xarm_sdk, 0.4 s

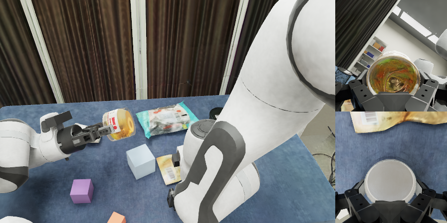R 290 -105 20, 0 1 -100, 22 -98 -1, 83. L 421 108 222, 8 -94 34, -83 12 54, 81. Camera -57 -3 722, 73 -5 -68, -4 -100 3
right.set_servo_cartesian([289.8, -105.3, 19.8, -179.7, 0.0, 12.5])
right.set_gripper_position(826)
left.set_servo_cartesian([421.0, 107.6, 222.0, 58.1, -50.3, 30.6])
left.set_gripper_position(806)

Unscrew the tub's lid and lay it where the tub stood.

right.set_servo_cartesian([288.1, -106.4, 10.9, -179.9, 0.2, 11.9])
right.set_gripper_position(428)
left.set_servo_cartesian([420.8, 107.6, 222.0, 58.0, -50.3, 30.6])
left.set_gripper_position(405)
